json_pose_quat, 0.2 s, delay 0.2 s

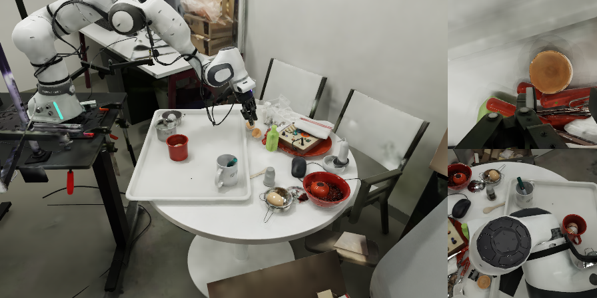R 804 45 82, 34 -13 -93, 36 93 0, 48. Camera 644 -1200 828, 2 81 -59, 100 -2 0
{"arm": {"position": [0.804, 0.045, 0.082], "rotation": [0.184, 0.180, 0.966, -0.033], "gripper": 0.048}}

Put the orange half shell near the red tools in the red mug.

{"arm": {"position": [0.807, 0.038, 0.083], "rotation": [0.179, 0.174, 0.968, -0.034], "gripper": 0.047}}
